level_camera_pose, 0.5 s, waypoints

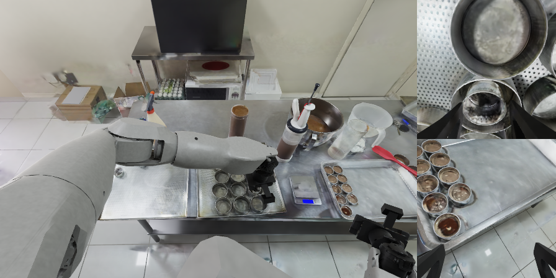R 556 726 211, 47 63 62, 86 -15 -49, 89. L 195 789 380, 1 100 0, -98 1 -17, 46. Base. Head 31 51. Camera 825, 0 78 63, 100 0 0
R639681303547563562586485451089 L549697345501600500402501483046 B500500500 E500500

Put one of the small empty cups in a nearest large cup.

L547695343500600499401500484045 E500499
